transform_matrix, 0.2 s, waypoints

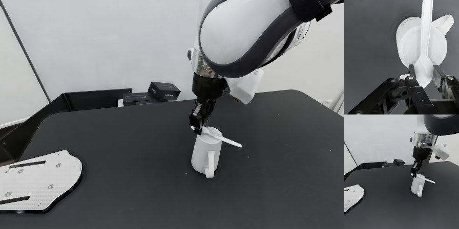R 595 274 144, 0 0 -100, -71 71 0, 30. Camera 271 448 463, 76 -21 -61, -25 -97 2
matrix: -0.709 -0.705 0.001 0.595 -0.705 0.709 0.004 0.274 -0.004 0.002 -1.000 0.144; gripper: 0.030

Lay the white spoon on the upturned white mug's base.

matrix: -0.709 -0.706 0.002 0.595 -0.706 0.709 0.002 0.274 -0.003 0.000 -1.000 0.144; gripper: 0.005
